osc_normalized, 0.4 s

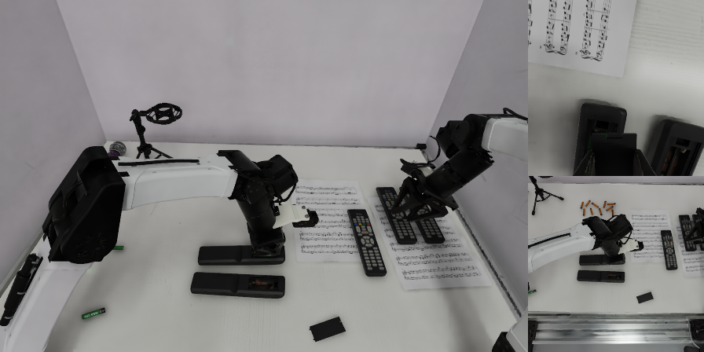R 330 -309 135, 0 50 -87, 0 87 50, 44. L 285 -18 68, 7 -28 -96, -98 -19 -2, 31. Camera -176 7 670, 76 0 -65, 1 -100 2

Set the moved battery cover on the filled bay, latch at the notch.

[0.000, 0.000, 0.000, 0.000, 0.000, 0.000, 0.06, 0.061, 0.072, -0.073, 0.011, 0.028, -0.056, 0.46]
